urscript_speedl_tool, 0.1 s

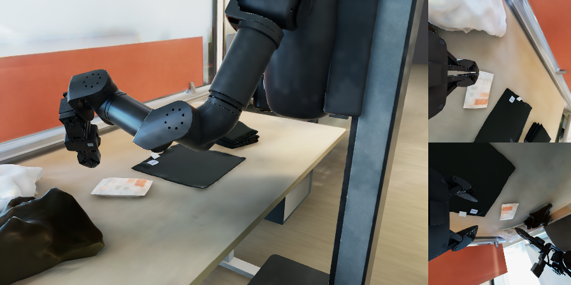R -112 423 1183, -79 57 -21, -60 -78 15, 72. L -362 438 991, -8 82 56, 99 1 13, 0. Camera 544, 0 35 94, 100 0 0

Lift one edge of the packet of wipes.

speedl(in_tool([0.011, -0.003, 0.035, 0.01, 0.03, -0.14]), a=5) # right
rq_move(55) # right
speedl(in_tool([0.010, -0.002, 0.022, -0.01, -0.01, 0.02]), a=5) # left
rq_move(255) # left
